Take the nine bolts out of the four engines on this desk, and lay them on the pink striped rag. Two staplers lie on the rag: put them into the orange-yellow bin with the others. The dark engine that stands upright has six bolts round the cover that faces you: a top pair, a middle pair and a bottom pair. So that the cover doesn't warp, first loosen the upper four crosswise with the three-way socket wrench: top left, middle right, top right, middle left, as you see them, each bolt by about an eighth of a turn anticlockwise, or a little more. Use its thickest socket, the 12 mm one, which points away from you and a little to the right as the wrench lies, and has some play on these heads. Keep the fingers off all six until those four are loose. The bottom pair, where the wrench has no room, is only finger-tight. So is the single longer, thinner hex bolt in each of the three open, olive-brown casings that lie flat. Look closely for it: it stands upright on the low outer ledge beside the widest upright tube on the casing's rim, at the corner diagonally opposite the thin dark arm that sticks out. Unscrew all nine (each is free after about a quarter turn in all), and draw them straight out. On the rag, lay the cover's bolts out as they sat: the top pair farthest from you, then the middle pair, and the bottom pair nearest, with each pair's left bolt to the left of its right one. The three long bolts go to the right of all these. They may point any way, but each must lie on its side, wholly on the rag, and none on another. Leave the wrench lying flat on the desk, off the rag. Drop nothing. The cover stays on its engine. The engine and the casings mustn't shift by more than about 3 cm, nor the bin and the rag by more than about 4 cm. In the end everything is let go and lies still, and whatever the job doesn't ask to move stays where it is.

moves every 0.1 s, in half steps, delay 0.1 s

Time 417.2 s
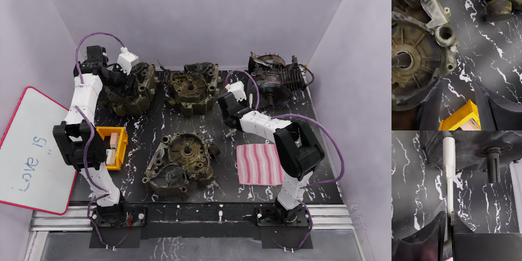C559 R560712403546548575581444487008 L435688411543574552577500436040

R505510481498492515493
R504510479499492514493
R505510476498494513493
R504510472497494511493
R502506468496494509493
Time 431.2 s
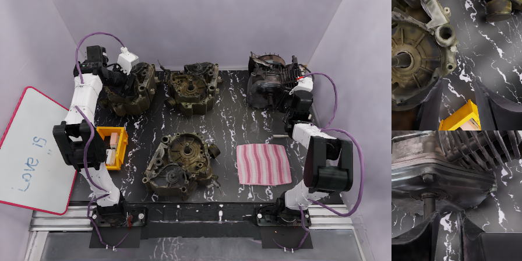C559 R593703414508534594597517485024 L435688411543574552577500436040

R474440539523490500500
R473440537523490500500
R473440537523490500500
R473440537523490500500
R478442534523492500500
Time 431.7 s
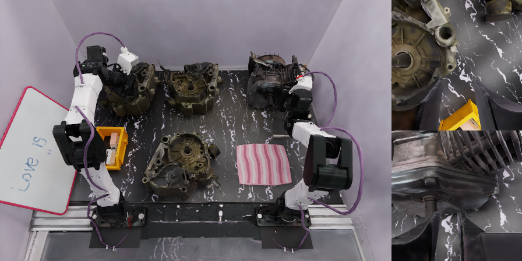C559 R591701416506532595598518488024 L435688411543574552577500436040

R487450526521494499500
R496464516516498500500
R499478510510498501500
R500490504
hold
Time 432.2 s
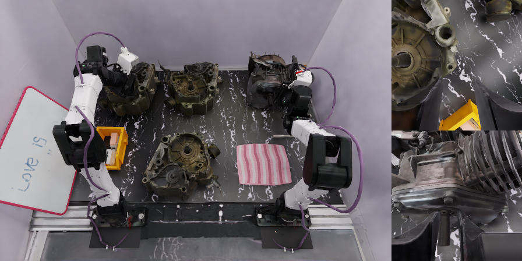C559 R589696419504524597598519492024 L435688411543574552577500436040

hold
R503502498
R503502498
R503502498
R503504498
R503502498
R502504499
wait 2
R501504502
R503504505
R503504510
R503504512
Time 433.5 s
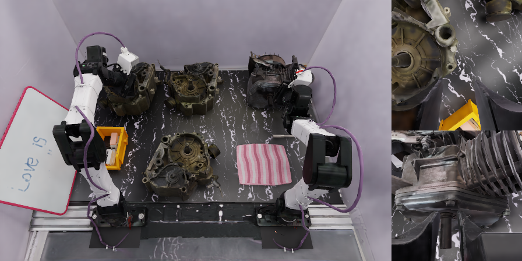C559 R589695420503523597598519492024 L435688411543574552577500436040

R502506515
R502506515
R501506513
R502506511
R501504506
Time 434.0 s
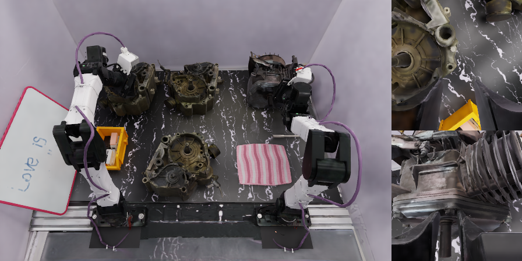C559 R590695422503524597598519492024 L435688411543574552577500436040

R501504502
R500504500
R500504500
R500504500
R500504500
hold
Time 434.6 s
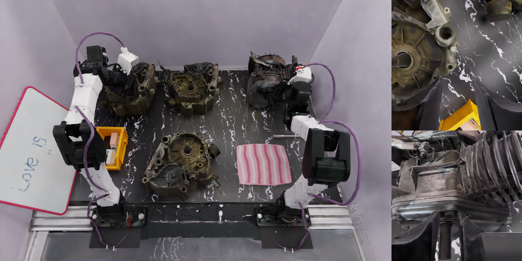C559 R590696423503524597598519492024 L435688411543574552577500436040

hold
hold
hold
R500500500499500498476
R500500500499500498476
R500500500499500498485
